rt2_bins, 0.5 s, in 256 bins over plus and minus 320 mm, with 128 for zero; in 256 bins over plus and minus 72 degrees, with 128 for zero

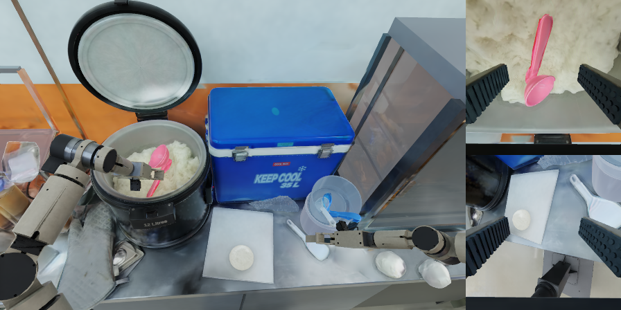R 379 -142 200, 37 48 -80, 7 -87 -49, 75. L 597 394 274, 50 -4 -87, 9 100 1, 76. Camera 52 180 988, 66 -8 -75, -8 -100 4

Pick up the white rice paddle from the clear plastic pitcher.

0 113 118 113 121 138 140 0 128 128 128 128 128 128 1
